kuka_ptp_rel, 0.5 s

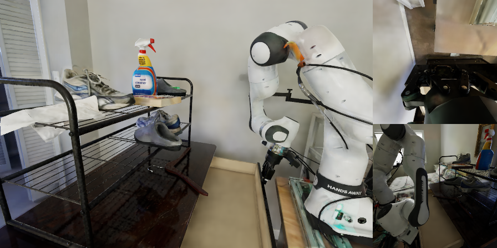R joints 1 36 -44 -153 110 146 -148, 187 -267 -86, 22 2 -98, -6 100 0, 72. Camera 287 674 436, 33 -90 -27, -93 -36 5

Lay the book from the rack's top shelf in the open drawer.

PTP_REL {A1 1.25, A2 -4.36, A3 -2.88, A4 -1.87, A5 -5.96, A6 2.32, A7 3.52}
GRIP(87.9)
